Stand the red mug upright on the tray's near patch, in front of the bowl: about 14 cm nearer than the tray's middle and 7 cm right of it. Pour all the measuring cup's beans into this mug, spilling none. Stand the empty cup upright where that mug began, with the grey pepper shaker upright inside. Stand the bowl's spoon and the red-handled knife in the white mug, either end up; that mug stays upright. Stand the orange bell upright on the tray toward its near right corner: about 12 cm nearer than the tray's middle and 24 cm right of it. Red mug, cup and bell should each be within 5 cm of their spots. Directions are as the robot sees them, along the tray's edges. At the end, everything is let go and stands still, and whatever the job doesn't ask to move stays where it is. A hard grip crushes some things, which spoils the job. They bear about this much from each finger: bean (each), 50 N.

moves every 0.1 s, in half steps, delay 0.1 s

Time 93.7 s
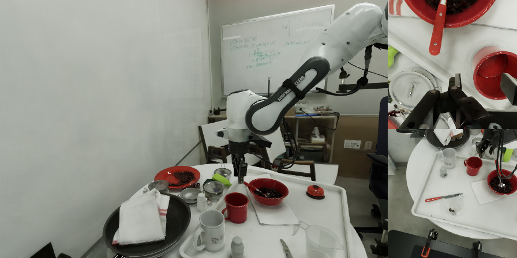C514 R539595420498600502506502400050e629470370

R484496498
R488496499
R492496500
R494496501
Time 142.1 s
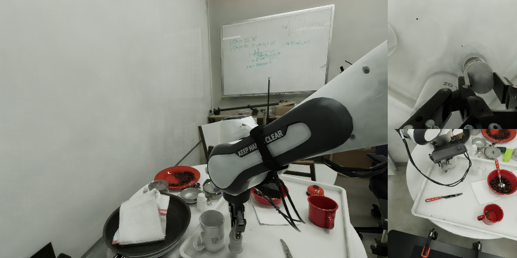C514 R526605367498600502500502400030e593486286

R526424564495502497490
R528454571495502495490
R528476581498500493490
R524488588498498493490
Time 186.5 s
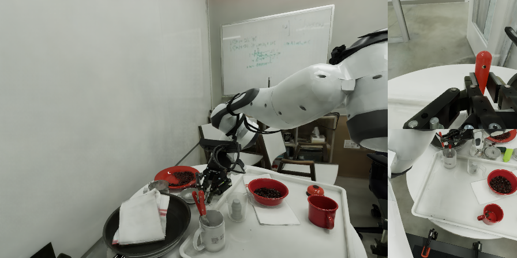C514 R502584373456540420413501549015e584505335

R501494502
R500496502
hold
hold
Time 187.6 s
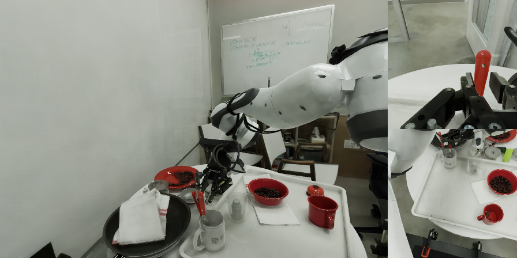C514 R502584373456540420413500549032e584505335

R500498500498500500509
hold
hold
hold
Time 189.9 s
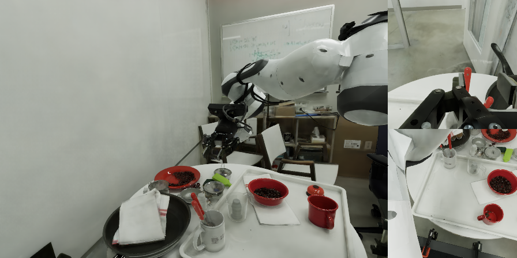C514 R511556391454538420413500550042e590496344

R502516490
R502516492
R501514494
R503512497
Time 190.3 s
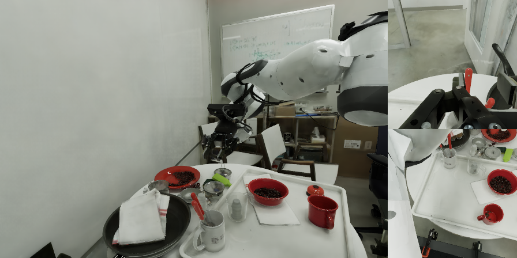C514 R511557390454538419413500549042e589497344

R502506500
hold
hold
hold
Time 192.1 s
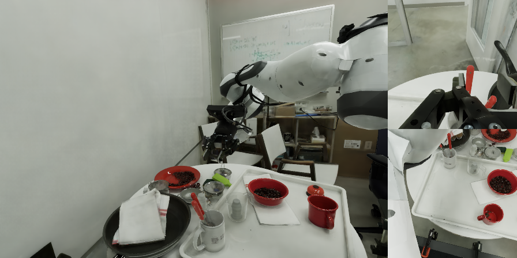C514 R511558390456539419412500548042e589498343

done
